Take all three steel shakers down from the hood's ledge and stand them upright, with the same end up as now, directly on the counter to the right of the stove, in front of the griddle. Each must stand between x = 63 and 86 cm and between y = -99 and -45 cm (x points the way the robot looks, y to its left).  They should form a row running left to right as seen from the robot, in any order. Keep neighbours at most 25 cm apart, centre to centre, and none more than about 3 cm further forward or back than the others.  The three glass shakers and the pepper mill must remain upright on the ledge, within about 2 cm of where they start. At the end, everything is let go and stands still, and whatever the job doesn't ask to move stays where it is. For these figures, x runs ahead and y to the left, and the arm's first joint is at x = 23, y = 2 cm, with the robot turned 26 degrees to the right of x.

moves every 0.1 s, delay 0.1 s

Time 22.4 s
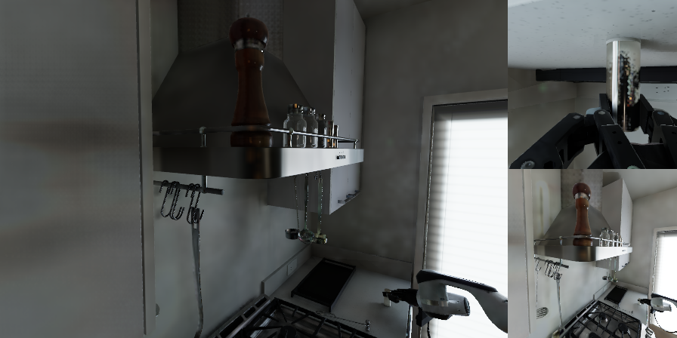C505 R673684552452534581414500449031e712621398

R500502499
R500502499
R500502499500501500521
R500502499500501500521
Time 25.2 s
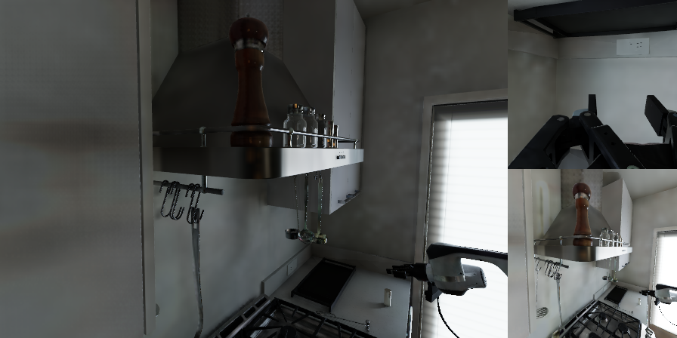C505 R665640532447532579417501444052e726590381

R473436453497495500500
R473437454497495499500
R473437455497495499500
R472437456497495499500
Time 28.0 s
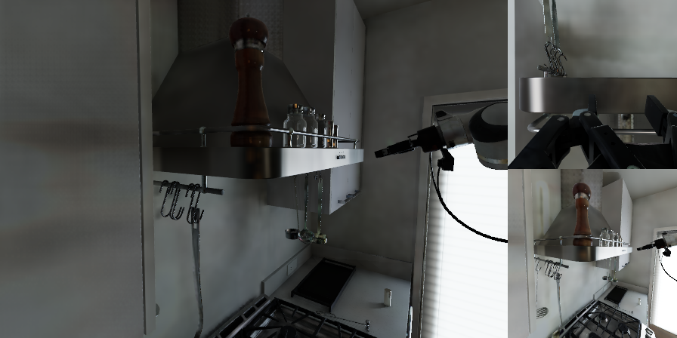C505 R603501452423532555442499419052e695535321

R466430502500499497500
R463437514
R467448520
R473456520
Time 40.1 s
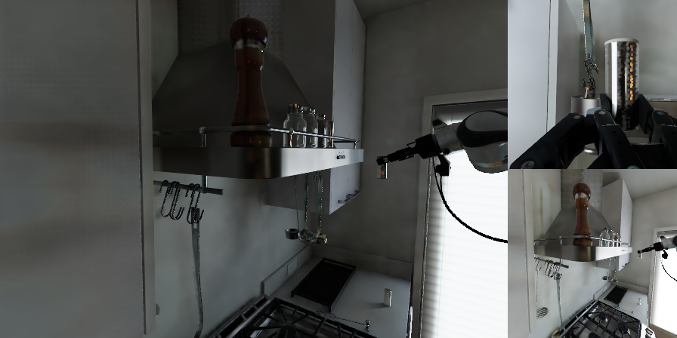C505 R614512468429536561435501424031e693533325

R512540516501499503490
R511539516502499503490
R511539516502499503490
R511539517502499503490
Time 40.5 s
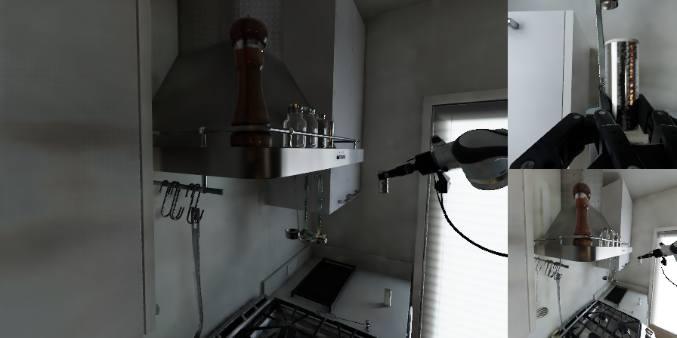C505 R619526474431537562433501426031e695534326

R511538517501499503490
R511538517501499503490
R511538518501499503490
R511538518502500503490
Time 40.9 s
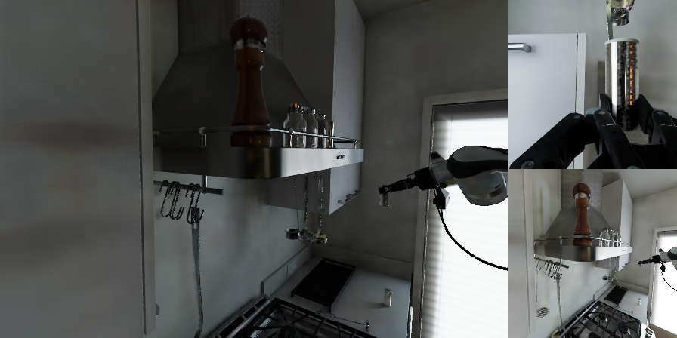C505 R623539479432537564432501427031e697535328

R511538519502500504490
R511539519502500504490
R511539519501499503490
R512539519501499503490
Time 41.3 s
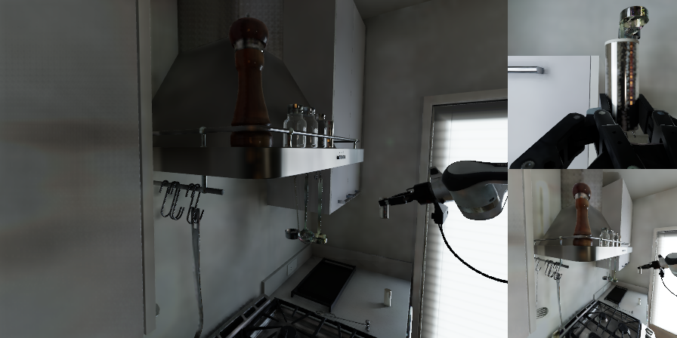C505 R627552485434537565430501428031e700536333

R512538519502500503490
R512537520502500503490
R511538520502500503490
R512539520502500503490
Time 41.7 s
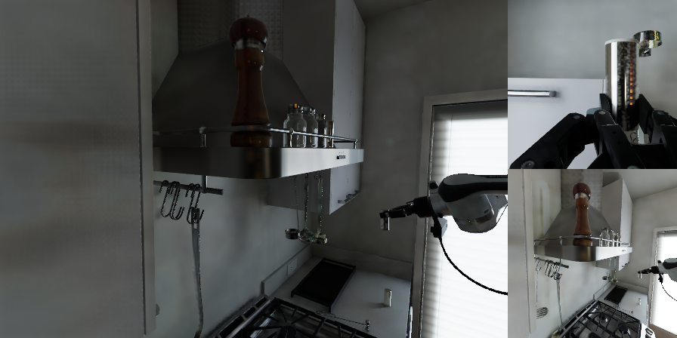C505 R631565490435537566429501429031e704538339

R512539521502500503490
R512539521502501503490
R512539522501501503490
R511539522501501503490
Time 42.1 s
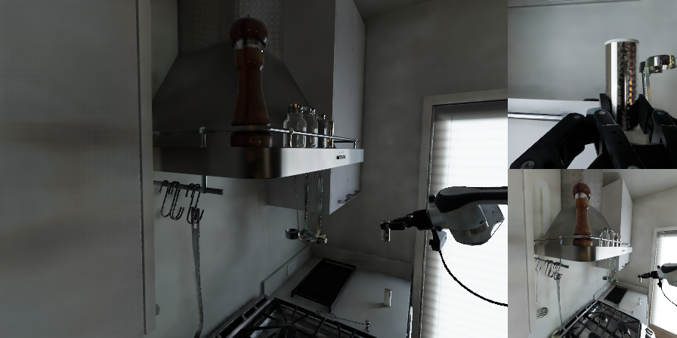C505 R635578495436537567428501431031e709542346

R512540523501500503490e526529532
R512540523502501503490e526532533
R513540524502501503490
R513540524503500502490
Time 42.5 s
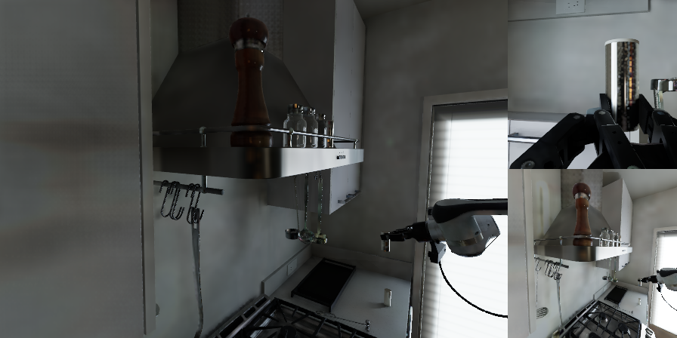C505 R638591500437537569426500433031e714548353

R513541525503500502490
R514540527503500502490
R515540529503501502490
R515540530503501502490
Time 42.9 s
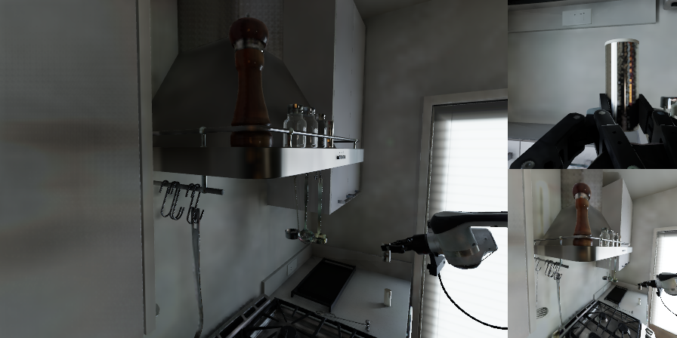C505 R642605504438537570425499434031e719556360

R515541530503501501490
R515542531
R516543531502501501490
R516543531502502501490
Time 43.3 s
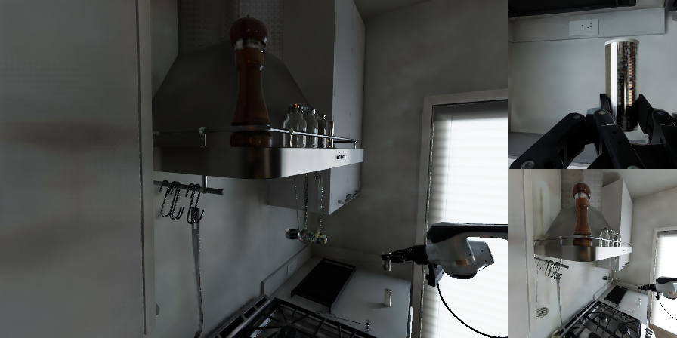C505 R645617509439536570424499435031e723565367

R517544532503502501490
R517545532503502500490
R517546532503502500490
R517547532502502500490
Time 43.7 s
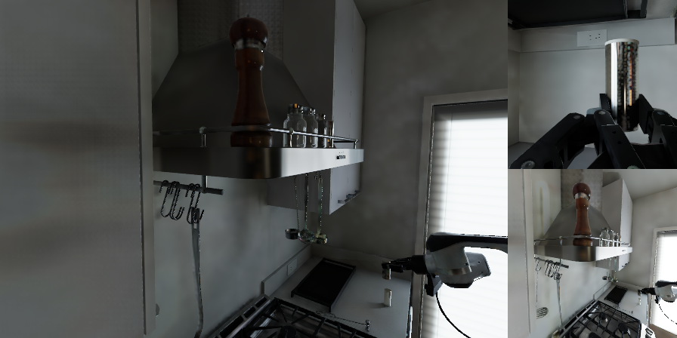C505 R649629515440536572423499436031e726575373

R517548532502503500490
R517548532502503499490
R517549532502503499490
R517550532502502499490
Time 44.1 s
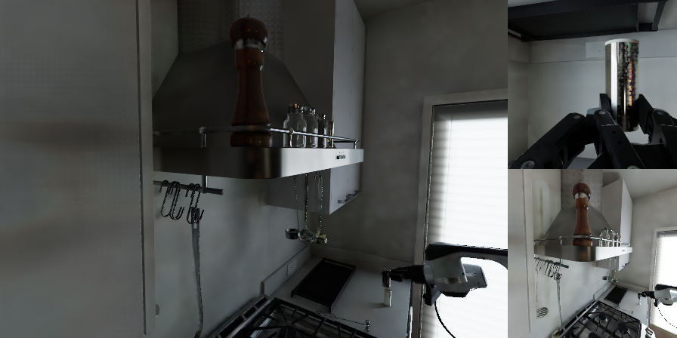C505 R653642521441535573422498438031e727586378

R518550531502502499490
R517551530502502499490
R516552528502502499490
R514548526502502499490
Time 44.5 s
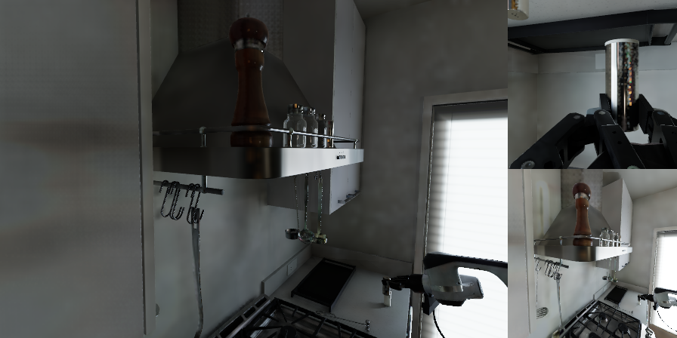C505 R657655526443535574420498440031e727596383

R511541521
R509534518
R507529515502499498490
R507527513502499497490
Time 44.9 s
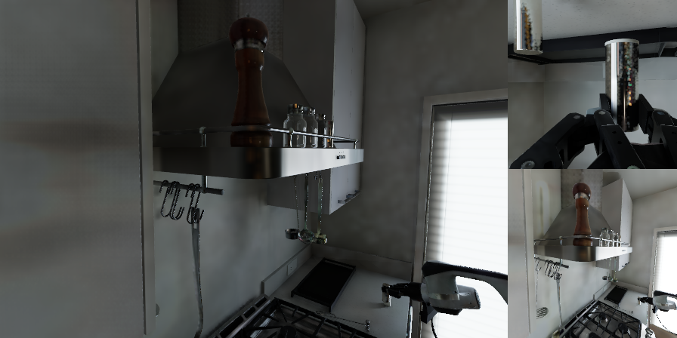C505 R659665530444534576419497442031e726606385

R505527511502499497490
R504528509501498497490
R504529508501498498490
R504530508501498498490
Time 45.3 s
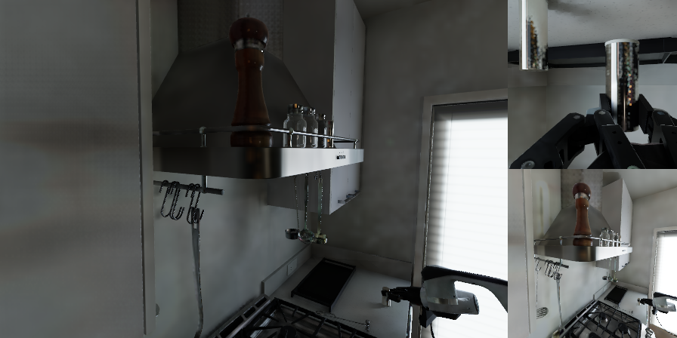C505 R659671531445534576418498442031e725611386

R503529507501498498490
R502528507501498498490
R502522506501497498490
R502519506501497498490
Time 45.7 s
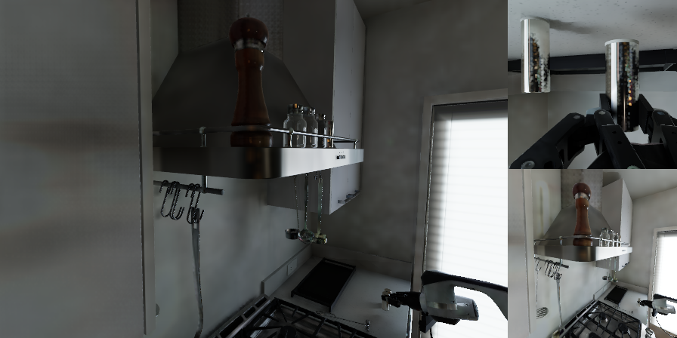C505 R660676531445534577418497443031e725615387

R502516506501497497490
R502516506501497497490
R502516506501497497490
R502517505501497497490
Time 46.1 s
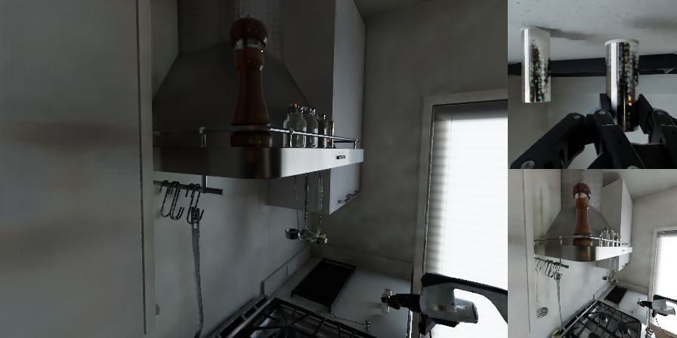C505 R660679532445534577418497443031e724617387

R502518505501497497490
R502518505501497498490
R502518505501497498490
R502515505501497498490
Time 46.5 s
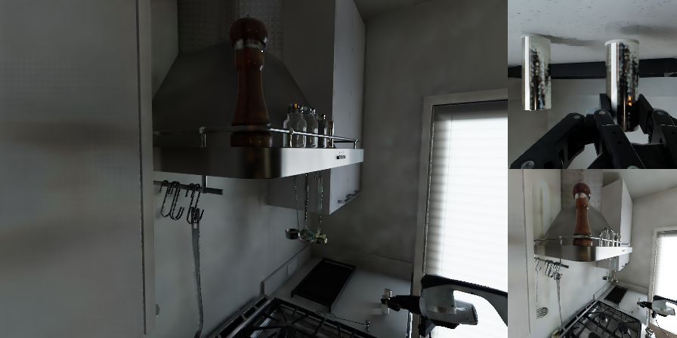C505 R660681532445534577418498443031e724618387

R501513504501497497490
R501511504501497497490
R501510504501497497490
R502510504501498497490
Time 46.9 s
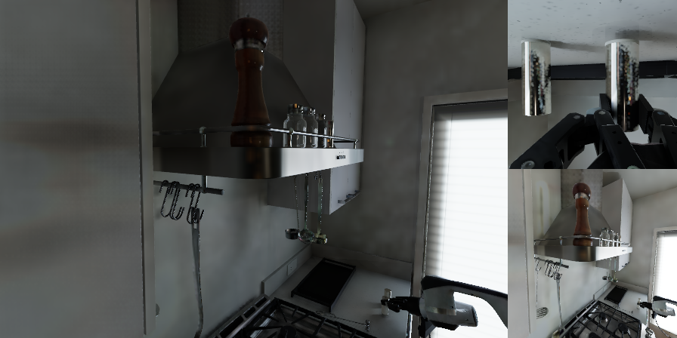C505 R660682532445534577418498443031e724620387

R502510504501498497490
R501509504501498498490
R501507503
R501503502
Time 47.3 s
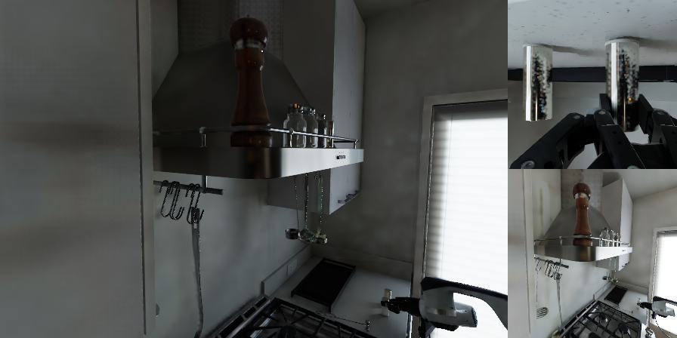C505 R660684533445534576419500441031e723620388

R501502501
hold
hold
hold
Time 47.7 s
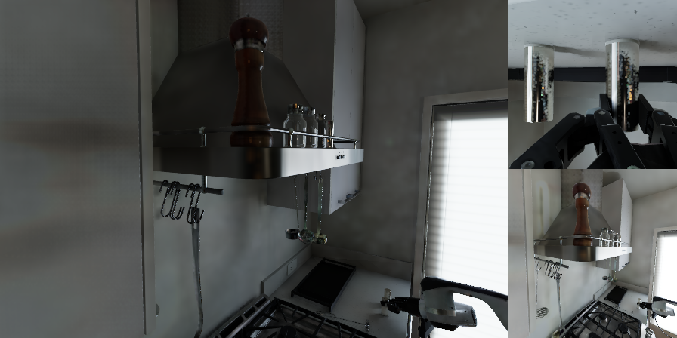C505 R660684533444534576419500441031e723620388

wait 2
R500502499499500500521
R500502499499500500521
R500502499499500500521
R500499500500500500513
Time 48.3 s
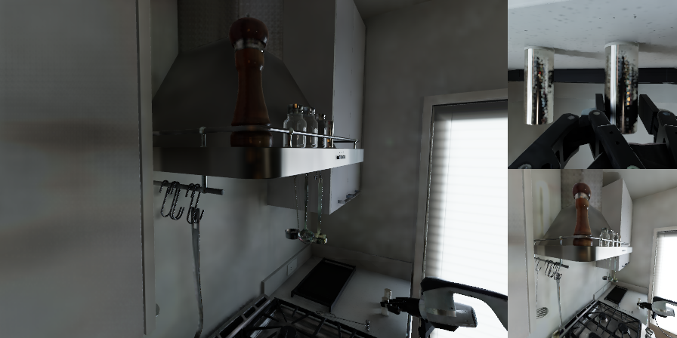C505 R660685533444534576419500441044e723620388

R499496501
R499494501
R500494501
R500494501
R500495501
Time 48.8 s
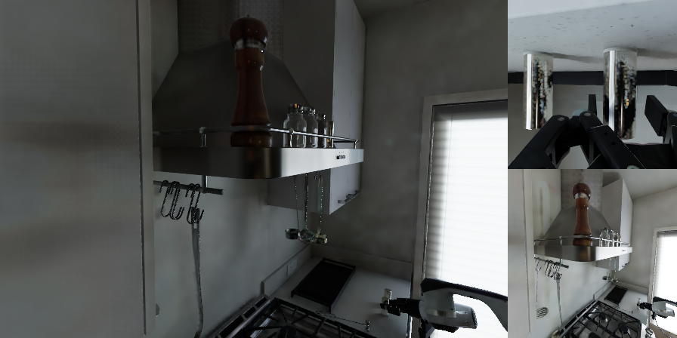C505 R660686533444534576419500441052e723621388

R500496500
R500498500
hold
R503491495
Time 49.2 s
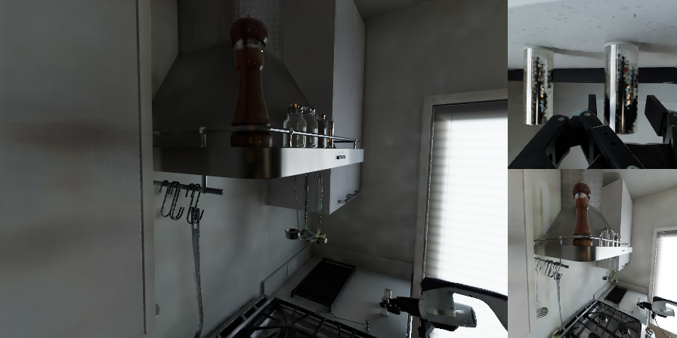C505 R660684533444534576419500441052e723620388

R506482491
R510470484
R513461477
R510456471
R506454467497499501500
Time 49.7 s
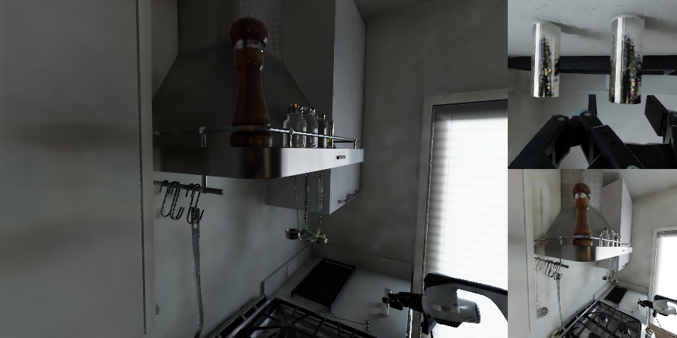C505 R663676532444532576420502440052e725616385

R493450461496498501500
R483446457495496500500
R474442453495495500500
R471440450495494499500
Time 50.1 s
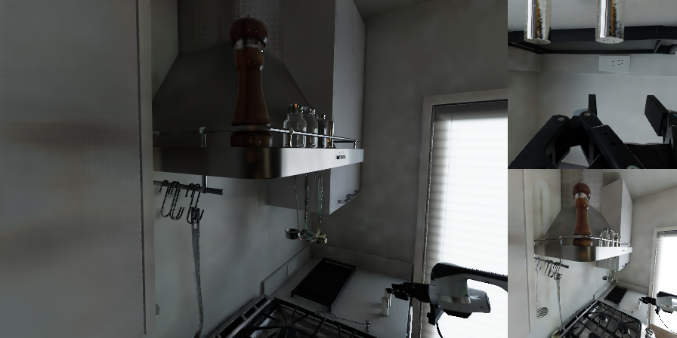C505 R662660525441530575422502438052e730605379

R470440449494494499500
R471442448494494499500
R471444447494494498500
R471445447494494498500
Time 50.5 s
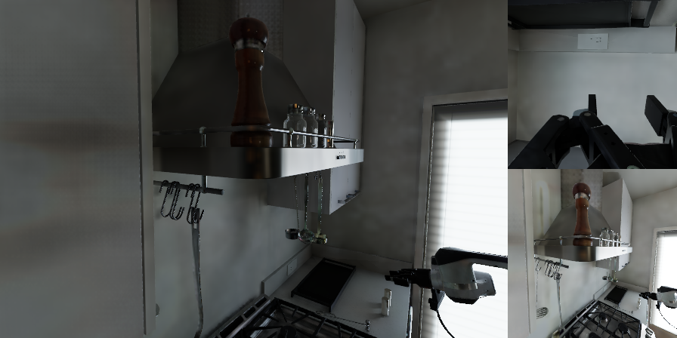C505 R652638514436530571426502432052e732589372

R471446447494493498500
R471447448494493499500
R472448449493493498500
R473449450493494498500
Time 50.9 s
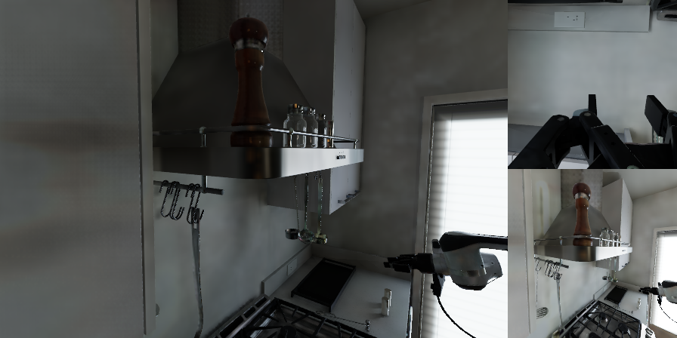C505 R643617502431529566432503427052e730574362

R473450451493494498500e479448454
R473451452494494498500e478454454
R473451454494494498500
R474450455495495498500
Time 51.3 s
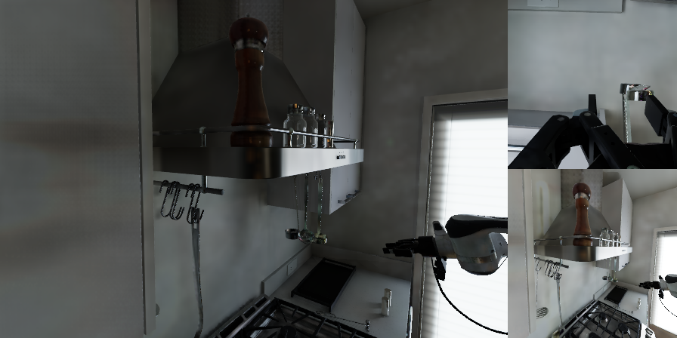C505 R634597489426530560438503422052e726560350

R475450457495495498500
R474449458495495499500
R474449459494495499500
R474448460495495500500
